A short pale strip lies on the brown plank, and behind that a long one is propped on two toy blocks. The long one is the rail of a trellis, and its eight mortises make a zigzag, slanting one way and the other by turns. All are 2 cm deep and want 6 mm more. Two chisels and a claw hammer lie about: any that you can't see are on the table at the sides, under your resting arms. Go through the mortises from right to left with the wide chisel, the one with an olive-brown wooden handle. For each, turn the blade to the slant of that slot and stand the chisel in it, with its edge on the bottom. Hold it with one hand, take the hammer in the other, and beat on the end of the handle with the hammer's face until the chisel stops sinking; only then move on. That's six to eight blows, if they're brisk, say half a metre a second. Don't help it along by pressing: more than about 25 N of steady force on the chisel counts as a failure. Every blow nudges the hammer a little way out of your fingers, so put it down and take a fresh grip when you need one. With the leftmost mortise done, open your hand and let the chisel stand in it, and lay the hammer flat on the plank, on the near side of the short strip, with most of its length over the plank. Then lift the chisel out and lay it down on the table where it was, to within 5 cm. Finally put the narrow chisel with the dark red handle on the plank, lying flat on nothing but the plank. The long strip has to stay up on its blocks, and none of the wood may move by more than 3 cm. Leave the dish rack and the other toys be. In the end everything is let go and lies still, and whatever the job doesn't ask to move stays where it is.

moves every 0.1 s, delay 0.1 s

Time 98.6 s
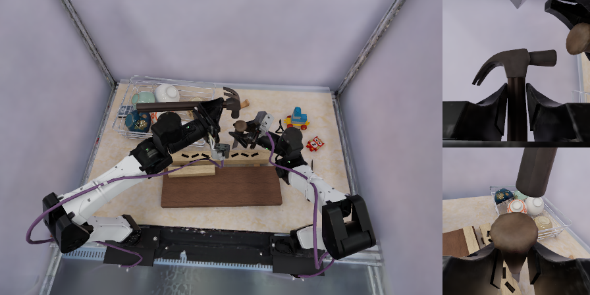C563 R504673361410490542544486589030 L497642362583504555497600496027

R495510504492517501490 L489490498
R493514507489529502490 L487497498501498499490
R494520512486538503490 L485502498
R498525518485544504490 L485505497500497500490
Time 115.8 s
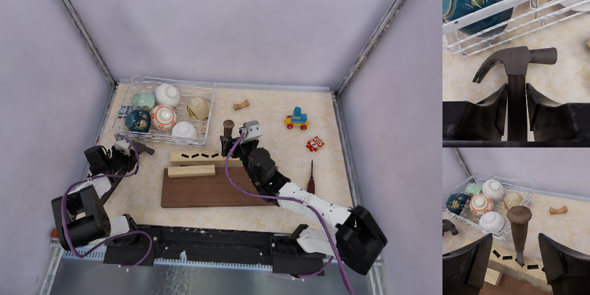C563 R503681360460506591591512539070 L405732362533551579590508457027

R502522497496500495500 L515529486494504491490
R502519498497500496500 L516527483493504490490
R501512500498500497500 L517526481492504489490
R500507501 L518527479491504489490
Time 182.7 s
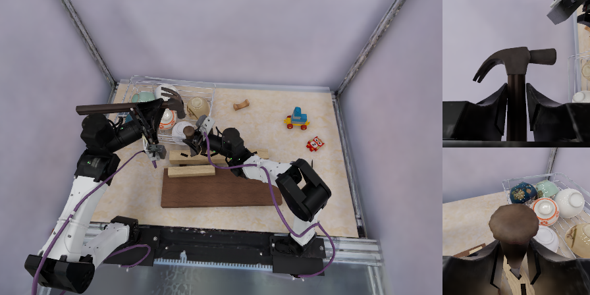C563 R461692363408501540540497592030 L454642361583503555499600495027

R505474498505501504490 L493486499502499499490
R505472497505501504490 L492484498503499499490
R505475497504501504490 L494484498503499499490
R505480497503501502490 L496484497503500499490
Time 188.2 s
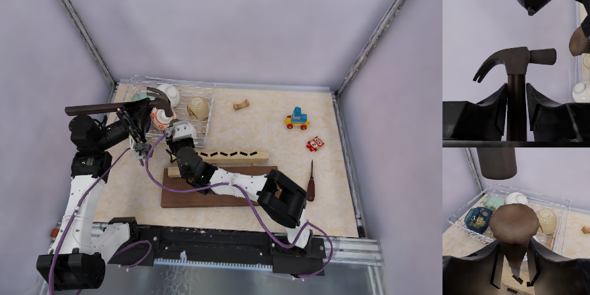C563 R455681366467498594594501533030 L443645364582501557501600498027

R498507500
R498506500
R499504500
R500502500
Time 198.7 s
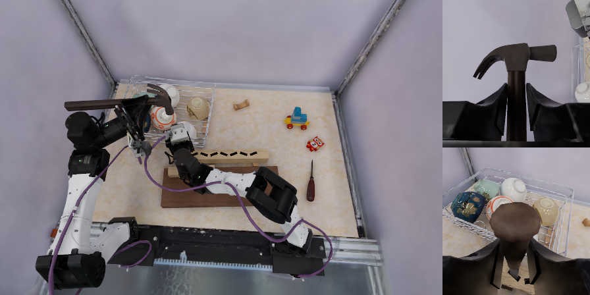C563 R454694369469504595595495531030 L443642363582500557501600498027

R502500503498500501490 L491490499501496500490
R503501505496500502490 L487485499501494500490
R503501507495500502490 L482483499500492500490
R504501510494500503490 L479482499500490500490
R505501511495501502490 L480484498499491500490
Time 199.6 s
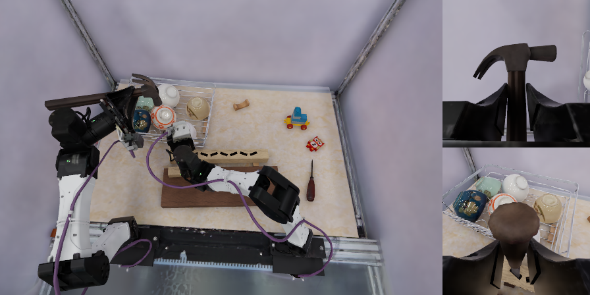C563 R454694370467509594594500533030 L435633364575500566501600499027

R504500507499502500515 L496500491
R504500507499502500540 L496499491
R503488509502503504529 L496499491
R503476507505504508520 L497500491
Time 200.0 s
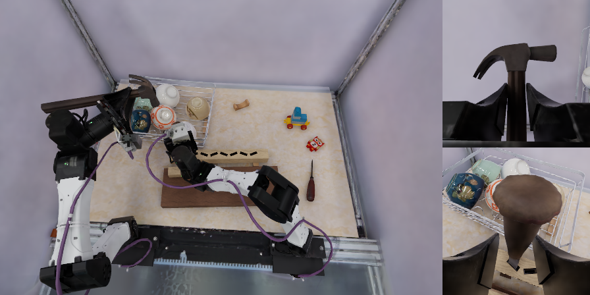C563 R454702368466518592593494535069 L433632363573500568501600499027

R502473504505504509500 L499501490
R507472490505503509500 L500502490
R512471476505503509500 L500503490
R524467458506503509500 L499504490
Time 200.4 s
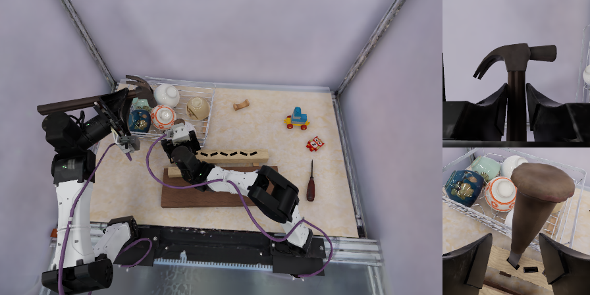C563 R456705366467520592593493535071 L432631361573499568501600500027

R528454444507503512500 L499505491
R540442452509501514500 L503510490495502499490
R552437467509501516500 L507515490492502498490
R570441492509499515500 L520530487482503495490
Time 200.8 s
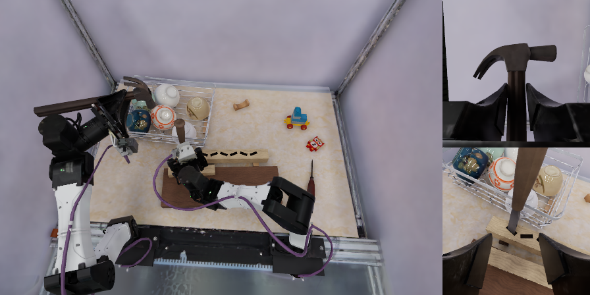C563 R465701347461520590591492541071 L432631359573500568501600499027

R579445508509497513500 L531542484473504493490
R581449516509493511500 L543554481464504491490
R578450516510490509500 L546562479458503490490
R573454510510486507500 L545564478455501490490
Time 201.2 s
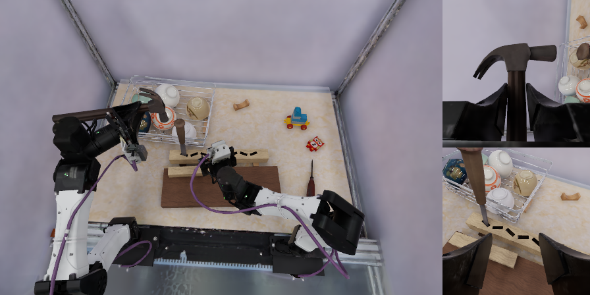C563 R490693349461515591592497540071 L442640354578510562505597478027

R571462506509483503500 L542565478454499491490
R567469503508481501500 L542564478454498492490
R562474501508480499500 L543565479454498492490
R542481496507480497500 L545568479453498492490
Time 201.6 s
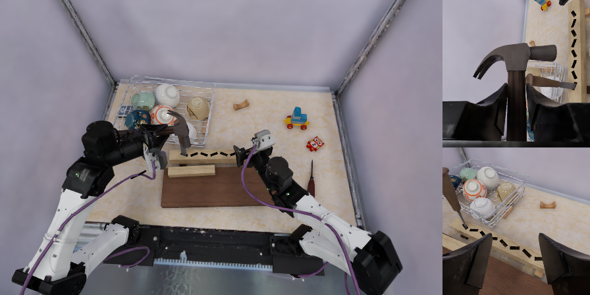C563 R522681354454507589589500546071 L460657344582531548508577436027

R523487492506481497500 L546570478452499493490
R501491490505483497500 L547572475452499493490
R492490490506487498500 L549569472452500493490
R492486494507492499500 L550567470454500493490
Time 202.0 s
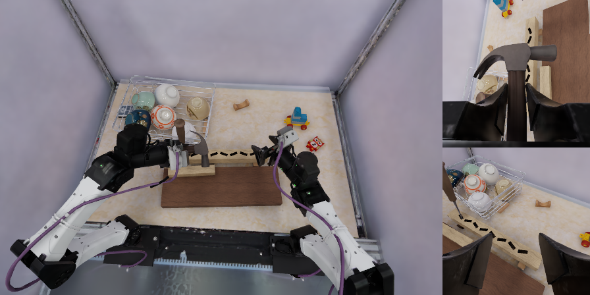C563 R529682353444511582582501557071 L474676336583547530509542410027

R495483498509496500500 L552562470457500492490
R498481500509498500500 L551564477467500491490
R499480501510499500500 L549567482476500492490
R500481502510500500500 L540565488485500492490
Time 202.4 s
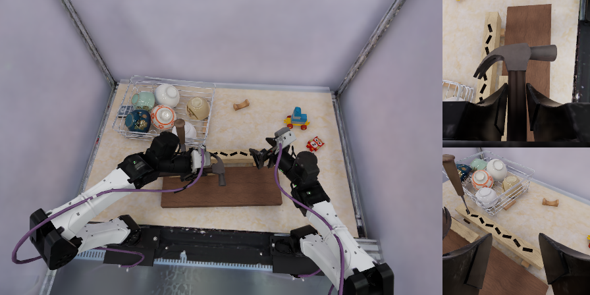C563 R528683352441511580580500560071 L487697328583554513511507401027

R500482502509500501500 L532559493492500493490
R501485503507500501500 L521547498497500493490
R501490503504501501500 L515538501500500492490
R500495502 L511534500501501492490
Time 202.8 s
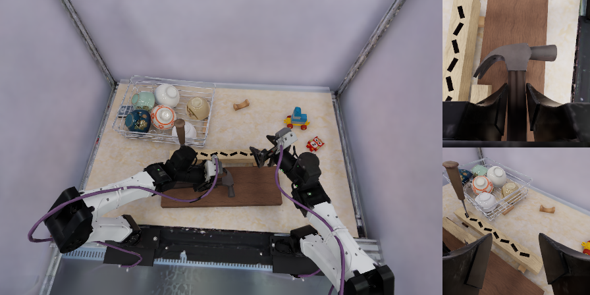C563 R528679352440506580580496560071 L493715327582556510513499401027

R500497501 L508535498501502493490
L506532495501503494490
L504527494500503495490
L503518493500503495490
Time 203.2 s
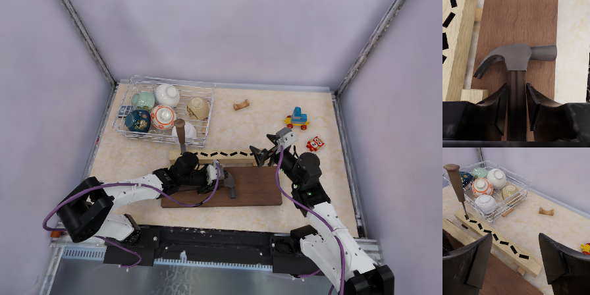C563 R528678352440505580580495560071 L494727328583554512514500401027

L503511493500503495490
L502507492500503496490
L501507491499503497490
L499507489498503498490
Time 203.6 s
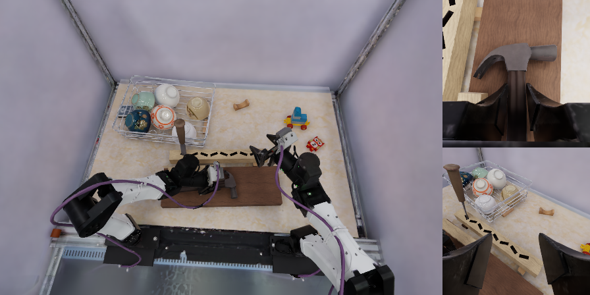C563 R528678352440505580580495560071 L496728329585551513514502401027

L498509488497503498490
L497509487496503499490
R500503500 L497509487496503499490
R500503500 L497508488496503499490
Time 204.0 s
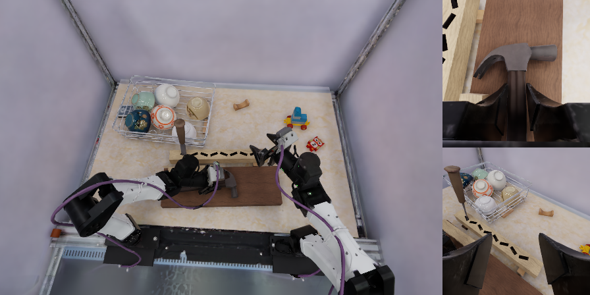C563 R528677352440504580580495560071 L495729329585551513514502401027

R500503500 L500505490497503499490
R501503500 L502500493498503498490
R501503500 L502499495499503499490
R500503500 L502499496
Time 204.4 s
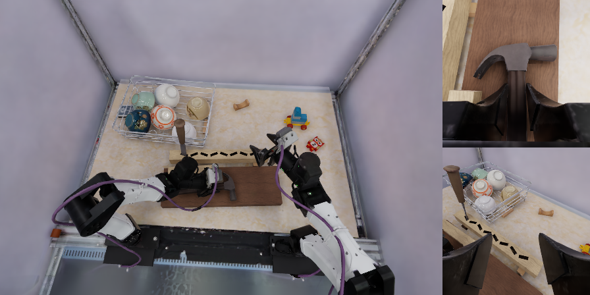C563 R528678352441505580580495560071 L495730327586551511513500401027

L501499498
hold
hold
hold
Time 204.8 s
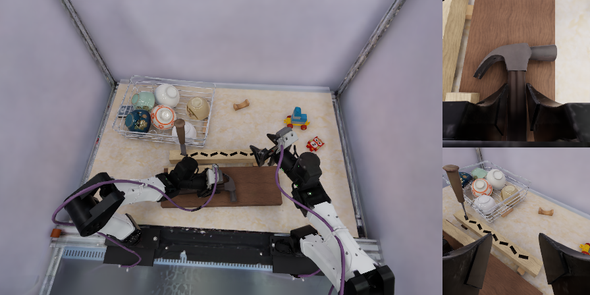C563 R528678353441505580580495559071 L495730326586550509511499401027

hold
L500500501500500500519
L500500501500500500519
L500500501500500500518
L494508499498498504500
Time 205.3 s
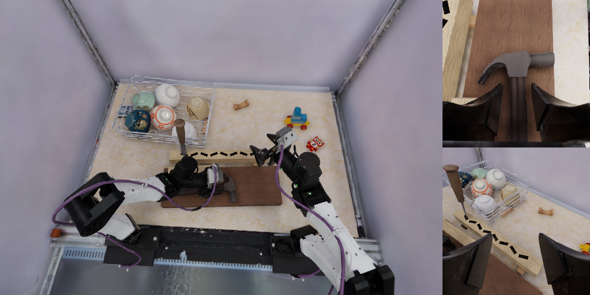C563 R528678353441505580580495559071 L497727327589545509509502400044

L489515496496497507500
L488517496495497508500
L489517496495497508500
L489516496496497507500
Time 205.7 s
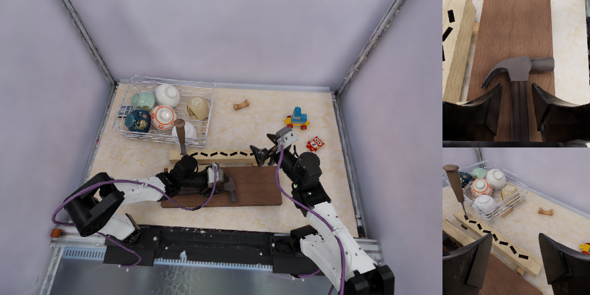C563 R528678353441505580580495559071 L498727327589545509509502400045

L491512497497498506500
L494509497498499504500
L496506497
L498500498
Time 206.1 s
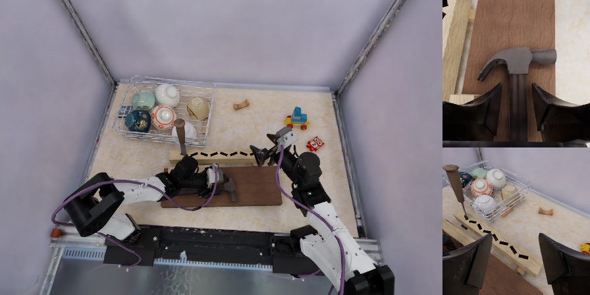C563 R528678353441505580580496559071 L495729326586550510511500401045

L499494499
L498478499
L498462500
L492444502501499499500
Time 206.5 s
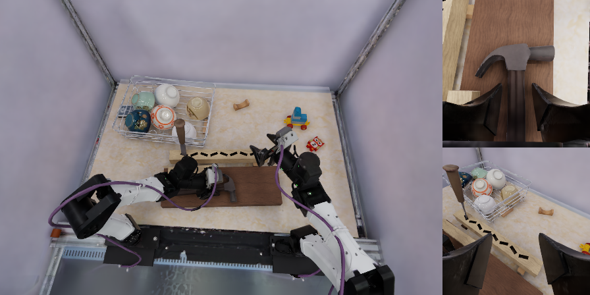C563 R528678353441505580580496559071 L494726325585551509512499401045

L487432505
L470444510500492500516
L454461515497485502516
L439486521495476502512
